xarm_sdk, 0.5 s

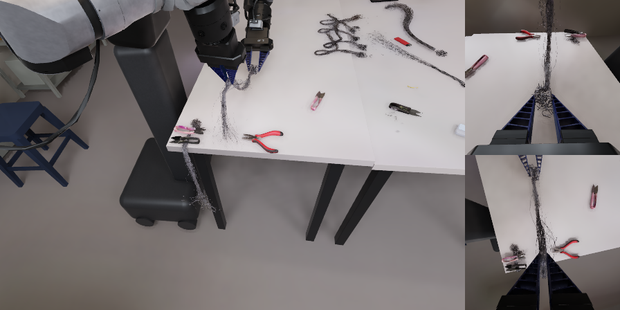R 250 -200 171, 9 34 -94, 97 -25 0, 14. L 294 65 43, -7 -84 -54, -100 8 0, 34. Camera 365 -774 552, -15 63 -76, 99 12 -10
right.set_servo_cartesian([250.0, -200.1, 170.9, -179.9, -20.3, 75.3])
right.set_gripper_position(116)
left.set_servo_cartesian([294.5, 65.4, 42.7, 179.5, -57.4, -94.3])
left.set_gripper_position(280)

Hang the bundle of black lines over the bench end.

right.set_servo_cartesian([249.2, -268.4, 185.8, -180.1, -20.2, 73.0])
right.set_gripper_position(79)
left.set_servo_cartesian([279.9, 16.9, 82.2, 179.5, -58.0, -91.2])
left.set_gripper_position(241)
